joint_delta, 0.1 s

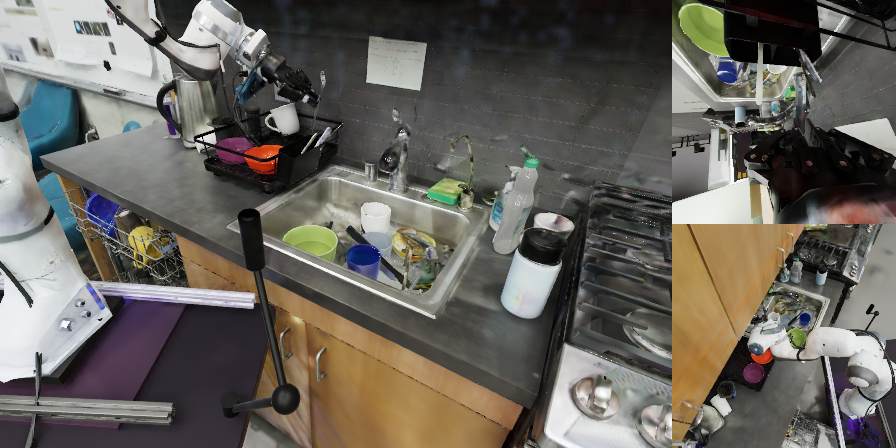R joints -49 7 18 -115 -69 125 117, 471 471 394, 81 -11 -58, 23 96 14, 17. Camera 594 -501 644, -5 84 -54, 100 7 1

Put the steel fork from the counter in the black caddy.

R499507499491491517512483
